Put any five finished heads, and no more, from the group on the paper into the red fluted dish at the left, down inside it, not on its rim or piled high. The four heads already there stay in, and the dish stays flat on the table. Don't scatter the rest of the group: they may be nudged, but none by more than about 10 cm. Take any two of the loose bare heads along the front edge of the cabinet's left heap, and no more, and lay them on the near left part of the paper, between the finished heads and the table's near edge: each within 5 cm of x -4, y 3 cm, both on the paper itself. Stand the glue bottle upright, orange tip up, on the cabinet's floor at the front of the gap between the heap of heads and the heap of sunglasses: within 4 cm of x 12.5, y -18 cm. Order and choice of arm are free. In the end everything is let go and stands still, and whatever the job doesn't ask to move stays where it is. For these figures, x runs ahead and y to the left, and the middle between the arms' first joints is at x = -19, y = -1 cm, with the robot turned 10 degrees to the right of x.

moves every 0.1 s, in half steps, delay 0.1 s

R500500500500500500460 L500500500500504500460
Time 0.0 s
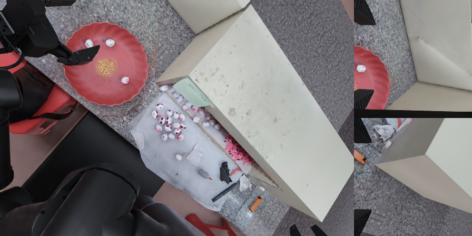C612 R691648126516582555598495479108e600623075 L506655295575556535543500410108e455635191

R500500500500500500460 L500500500500506500460
R500500500500500500460e498486486 L500500500500504500460
R500500500500500500460e498486486 L500500500500502500460e486490502
R499500496497500500463 L501500499500502500461e487490501
R500498500500500500473 L499502499500500503472
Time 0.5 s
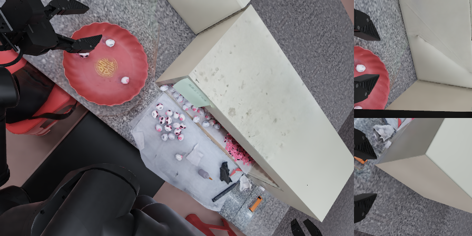C612 R691649126516582555598495478051e600621074 L505655295576556533540500408052e453634192

R500498503500500500485 L500500500500500500483
R501500501500500500494 L503498500500500500494
hold
hold
hold
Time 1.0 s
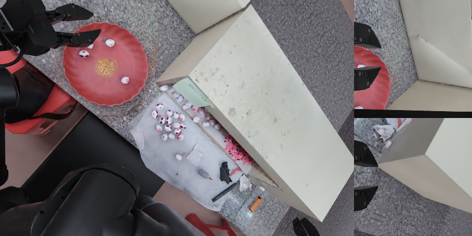C612 R691648126516582555598495479035e600621073 L506655295576556533540500408035e452634192

L515502492501508501500e494496505
L551508470502524509500e481488515
L596520436503546516500e464478529
L628532391503568519500e453466540
L634546344500580518500e448458547
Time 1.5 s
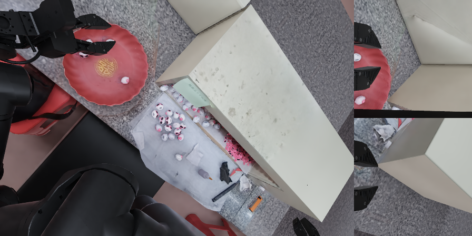C612 R691648126516582555598495479035e600621073 L522658284577563513512505401035e447630197

L617554307498584515500e449454548
L587550285494582514500e456454547
L551542290491574511500e464458543
L524526323488560505500e474466537
L505514386491536502500e485478522
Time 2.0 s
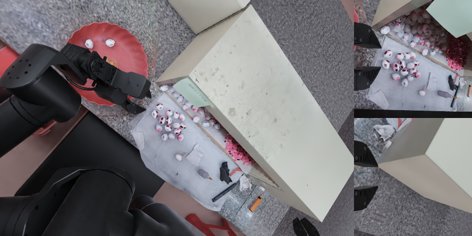C612 R691648126516582555598495479035e600621073 L542669237562569462448500414035e437620207

L500506452496514501500e493490507
L499502487
hold
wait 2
L508512490500494500500e501502483
L528540462499480496500e508508440
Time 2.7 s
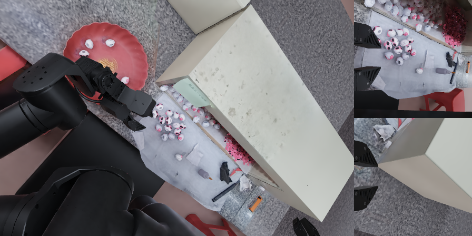C612 R691648126516582555598495479035e600621073 L542670231559569459444498417035e436618204

L553560428496464493500e517510388
L569554406493458490500e529504361
L571530415493460490500e534494373
L553510442496472493500e527492414
L523498471497488497500e512494462
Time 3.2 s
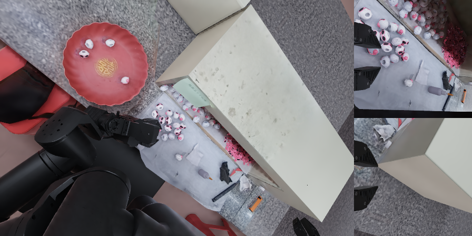C612 R691648126516582555598495479035e600621073 L556681215574564480474501404035e441619184

L505498493
hold
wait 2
L517516498e513518502
L550546487e535546509
L561552481e542552511
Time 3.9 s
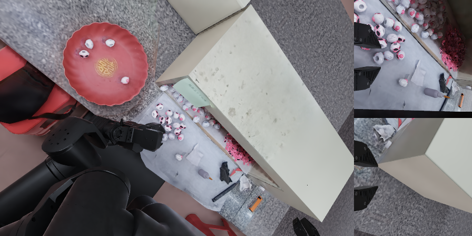C612 R691648126516582555598495479035e600621073 L561685213574564481475501403035e444621180

L536530486e525530507
L512506495
hold
hold
hold
L500500500500500500480
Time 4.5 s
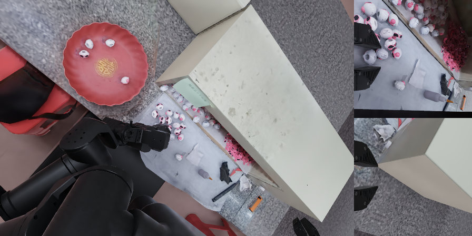C612 R691648126516582555598495479035e600621073 L565689211574564481475500403035e448626181

L500500500500500500481
L500500500500500500485
L500500500500500500488
L500500500500500500488
L500500500500500500488
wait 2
L499488501
L494478503
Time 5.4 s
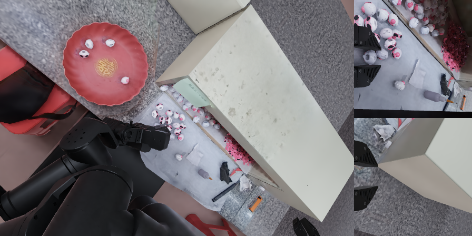C612 R691648126516582555598495479035e600621073 L565688211574564481475500403028e447625182

L491470502e476486521
L490472501e472484528
L493484501
L497494500
hold
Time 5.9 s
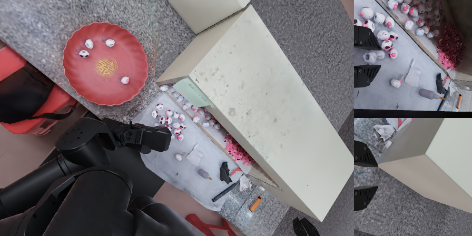C612 R691648126516582555598495479035e600621073 L564683212574564481475500403028e444623185

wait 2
L496498504499500499490e498500504
L488494516496502496490e494496505
L474486534492502491490e489492512
L462474556492500485490e484488515
L451460577495498483490e479484516
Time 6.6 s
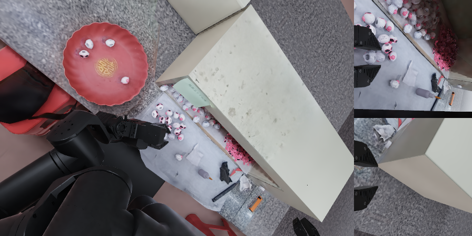C612 R691648126516582555598495479035e600621073 L560679217579556476474496404028e442622186

L444446590498496480490e481482517
L441432599501494477490e481482517
L442428595504494478490e482482516
L450438579508494482490e485486513
L466460552506496489490e491490508
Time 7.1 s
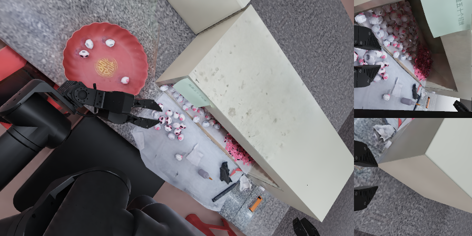C612 R691648126516582555598495479035e600621073 L548661238590539480477501403028e438618190

L485486522e497496503
L496498504
hold
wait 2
L469542531499492517490e486486518
L394630603499472552490e460456554
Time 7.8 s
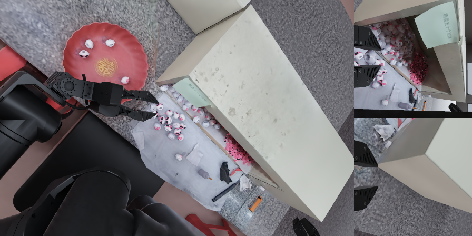C612 R691648126516582555598495479035e600621073 L544662243589541482480502402028e435615193

L318684666501458579490e449432586
L369614609501474552490e469456558
L410560570504486531490e484472536
L456530534503492516490e492484518
L476514519502496509490
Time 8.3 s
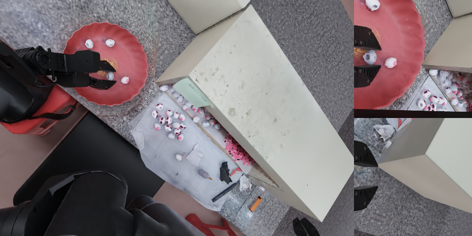C612 R691648126516582555598495479035e600621073 L516688268567574501502500400028e429607204

hold
hold
hold
hold
L500500500500500500514
L500500500500500500508
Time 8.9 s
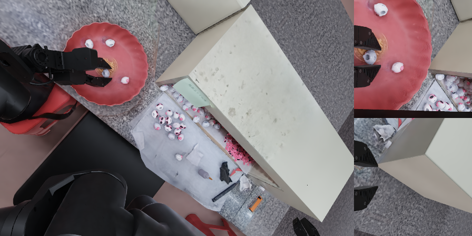C612 R691648126516582555598495479035e600621073 L516689268567574501502500400029e428606205

L500500500500500500505
hold
hold
hold
L496488501
L493476501
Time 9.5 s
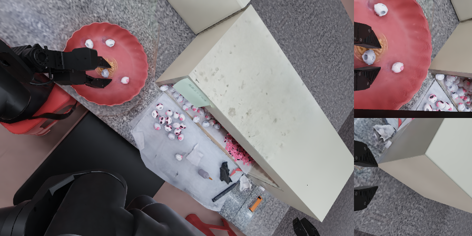C612 R691648126516582555598495479035e600621073 L516688268567574501502500400035e428605204

L492470500
L490474498
L493486498
L497496500
hold
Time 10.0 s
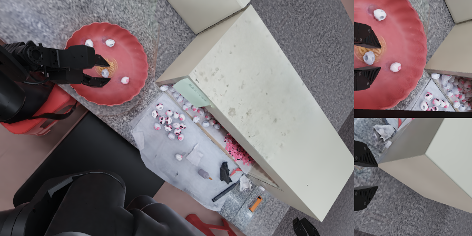C612 R691648126516582555598495479035e600621073 L514683268567574501501500400035e427603204

hold
L569476460502514485500e498496515
L683416371505538455500e493486544
L700392334503544446500e493484552
L602436392497524470500e497490527
L522486467497506494500
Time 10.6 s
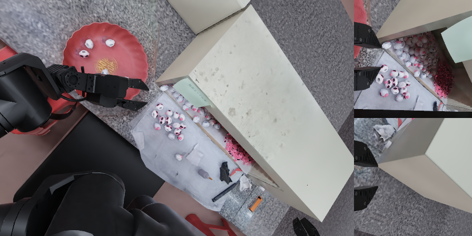C612 R691648126516582555598495479035e600621073 L544668246583554487481505402035e427601210

hold
hold
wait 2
L500510492499496501500e500502492
L502532472496486504500e502504469
L505556442493476507500e502504439
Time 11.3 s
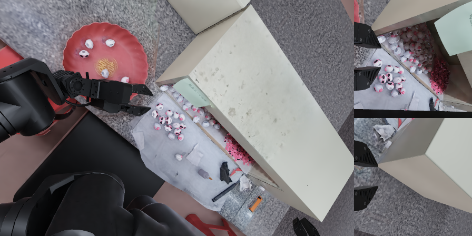C612 R691648126516582555598495479035e600621073 L544670245583555490485505401035e427601206

L509566417490468509500e507504415
L517556402490460509500e513500400
L524536404491456508500e520494393
L530514414491458505500e525490397
L529498436494462505500e528488408
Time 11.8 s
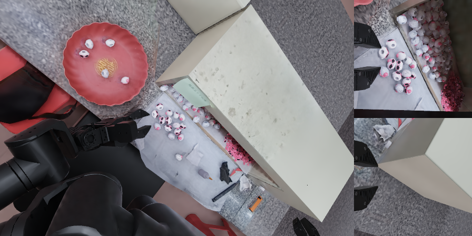C612 R691648126516582555598495479035e600621073 L547683226576563517521501402035e430600186

L524488457497468503500e525488429
L517486474497478500500e517490456
L508494485497492500500e508494482
L502498496
hold
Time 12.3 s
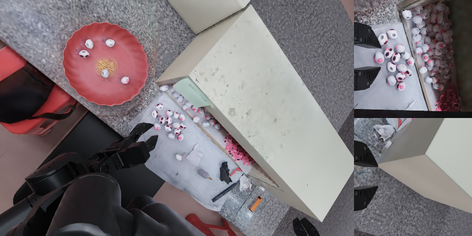C612 R691648126516582555598495479035e600621073 L550681220572564527536500407035e434600174

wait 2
L510508505e507518499
L530530513e523554501
L551546521e536584508
L551536518e535574509
L529514509e518538505
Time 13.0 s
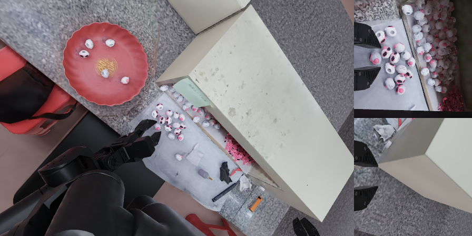C612 R691648126516582555598495479035e600621073 L557688223571564527536500407035e438608175

L510502502
hold
hold
hold
L501502499500500500480
L501502499500500500480
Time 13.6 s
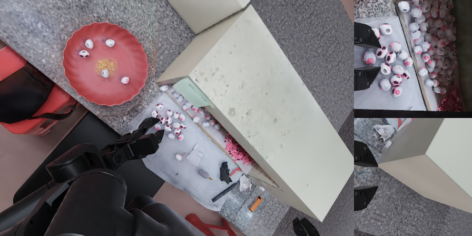C612 R691648126516582555598495479035e600621073 L558689223572564527536500407031e439611175

L500500500500500500485
L500500500500500500489
L500500500500500500489
L500500500500500500489
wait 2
L497488500
L493478498
L492470497
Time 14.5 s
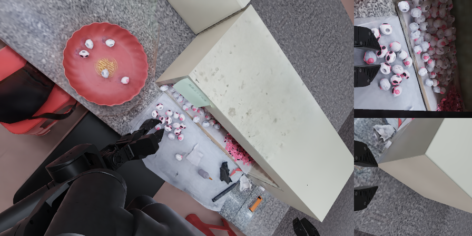C612 R691648126516582555598495479035e600621073 L558686223572564527536500407027e439610176

L490474495e478480520
L495484497e482488522
L497496497
hold
hold
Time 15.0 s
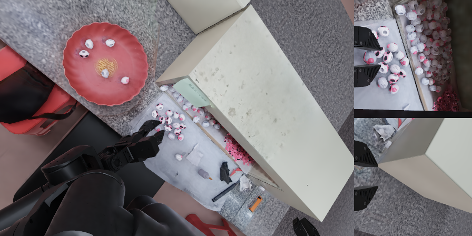C612 R691648126516582555598495479035e600621073 L557683223572564527536500407027e436608177

L498496513e500500500
L490486546504496499490e500500500
L481468590510494496490e503502497
L472452619513492494490e504504496
L463436635517492495490e504504496
L458426629520494495490e503502495
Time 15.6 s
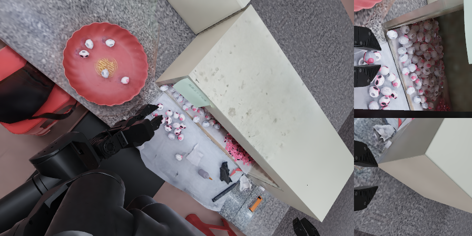C612 R691648126516582555598495479035e600621073 L552675243573560534539504408027e437608177

L459424610519494497490e503500495
L464436583516496497490e503500495
L477456553510498499490e502500496
L489480523e501502499
L498492507
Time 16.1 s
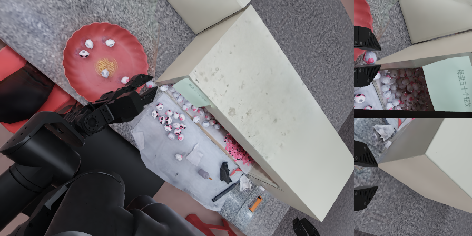C612 R691648126516582555598495479035e600621073 L545662260573555542542513410027e437609176

hold
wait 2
L475542520493498507490e502516511
L413622562475490523490e508546539
L359666600461478532490e514566563
L374618597469478522490e514554557
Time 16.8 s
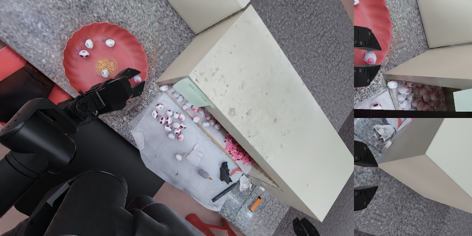C612 R691648126516582555598495479035e600621073 L530683269562570535547503412027e438613180

L439546555487488509490e507526532
L486508520
L501500501
hold
hold
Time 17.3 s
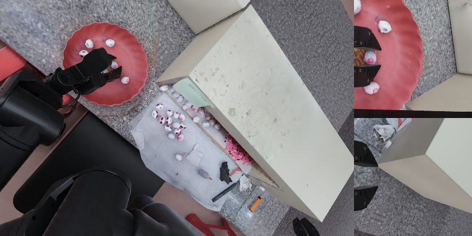C612 R691648126516582555598495479035e600621073 L522688276557574534551500414027e440619186

hold
L500500500500500500514
L500500500500500500509
L500500500500500500506
hold
hold
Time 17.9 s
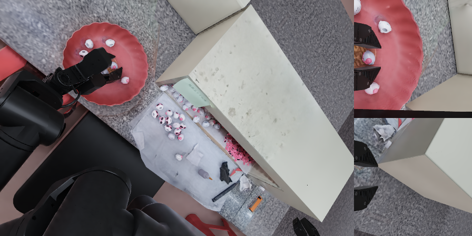C612 R691648126516582555598495479035e600621073 L522688276557574534551500414035e439618186

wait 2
L496488498
L495476497
L492470497
L493474495e485476498
L495486497e486482502
L494496500
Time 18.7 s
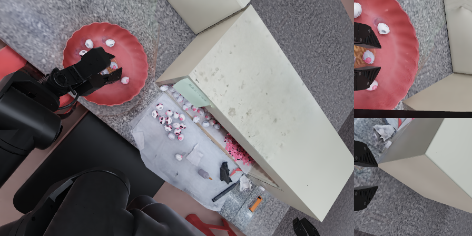C612 R691648126516582555598495479035e600621073 L521683275557575534551499414035e437615186

hold
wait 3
L549478462507524499500e487484512
L633436370516568491500e463454536
L651424324514580485500e459448542
L580460385503544492500e479470522
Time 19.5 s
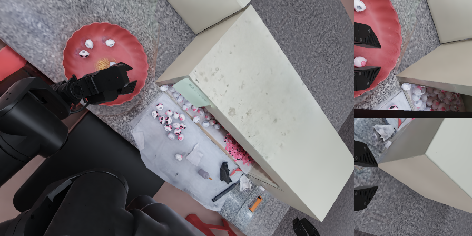C612 R691648126516582555598495479035e600621073 L540673256570569518518507402035e433611190

L517494466499510499500
L500502497
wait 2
L508508488499504499500e501506501
L528520459496516496500e508518506
L551534422492530494500e516534515
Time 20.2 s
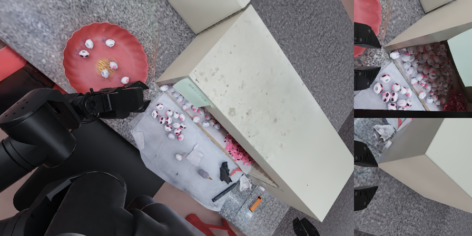C612 R691648126516582555598495479035e600621073 L544674248573568510509505401035e432609192

L561540397490538492500e519542521
L555538394492538491500e519538518
L534526421495526494500e514526512
L515512465496512498500e505512506
L505502493
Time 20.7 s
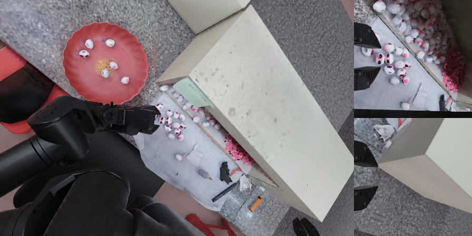C612 R691648126516582555598495479035e600621073 L554681228576564488484500401035e435616195

hold
hold
hold
L517516498e512518505
L550544493e535550515
L561550491e541558519
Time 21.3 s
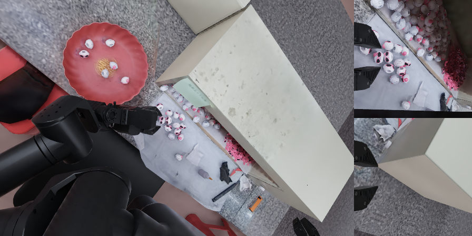C612 R691648126516582555598495479035e600621073 L559684228576564488484501401035e437619197

L533536492e523532511
L513506496
hold
hold
hold
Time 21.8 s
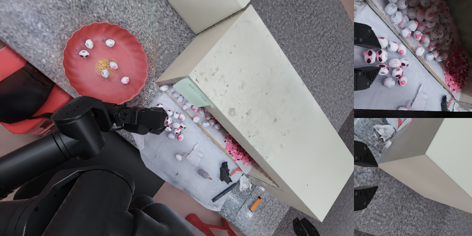C612 R691648126516582555598495479035e600621073 L563689227576564487484500401035e441625199

hold
L500500500500500500481
L500500500500500500481
L500500500500500500485
L500500500500500500489
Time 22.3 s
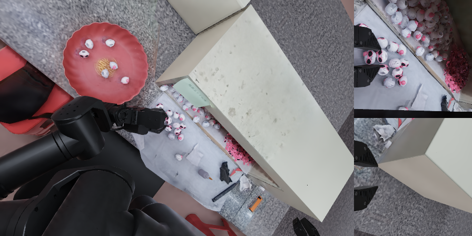C612 R691648126516582555598495479035e600621073 L563689227576564487484500401027e441625199

L500500500500500500489
L500500500500500500489
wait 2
L497488500
L493478501
L491470502
L490470501
L490470501
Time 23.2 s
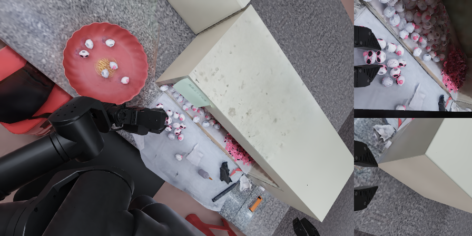C612 R691648126516582555598495479035e600621073 L562684228576564488484500401027e440623198

L492480500
L497490500
hold
hold
hold
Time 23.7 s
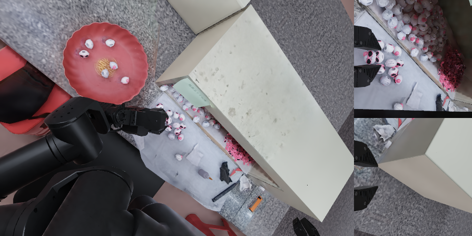C612 R691648126516582555598495479035e600621073 L561681228576564487484500401027e438621199

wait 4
L489500521504498502490e496496504
L465494572511498509490e492492521
L441482626519496515490e485488540
L432462658526492517490e483484550
L437450645526492514490e485482546
L459456598519496510490e490486531
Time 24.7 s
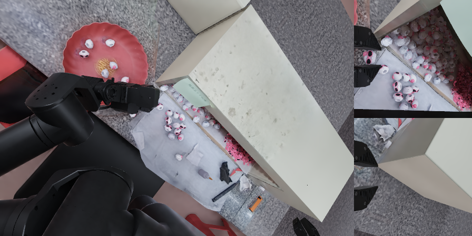C612 R691648126516582555598495479035e600621073 L548675255568573500487512402027e436619205

L482480546510498505490e496494514
L498494513
hold
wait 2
L484516533496486498490e511514482
L444558593485452498490e537546448
